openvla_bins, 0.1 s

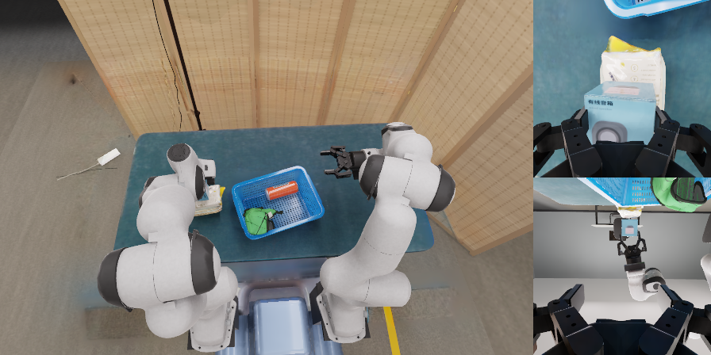R 230 -60 1162, -100 6 -3, 7 86 -50, 80. L -273 36 1183, -2 35 94, 13 93 -34, 65. Camera 1238, 0 -50 -86

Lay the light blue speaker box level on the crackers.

128 128 128 128 128 128 240 127 129 130 128 128 128 150
